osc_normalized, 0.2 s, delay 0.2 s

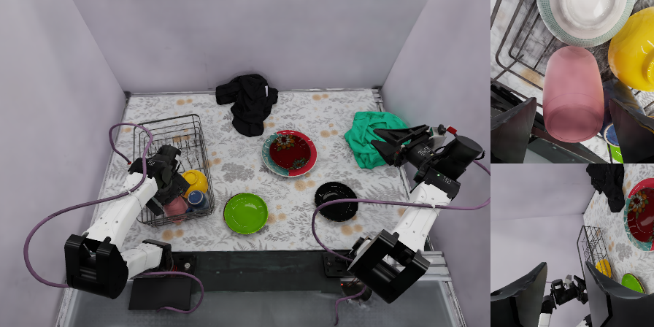R 284 -335 308, 88 45 -17, -13 -13 -98, 42. L 185 281 110, 21 26 -94, 74 -67 -1, 80. Camera -181 17 960, 51 2 -86, 0 -100 -3

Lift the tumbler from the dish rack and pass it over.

[0.000, 0.000, 0.000, 0.000, 0.000, 0.000, 0.06, 0.000, 0.000, 0.000, 0.000, 0.000, 0.000, 0.13]
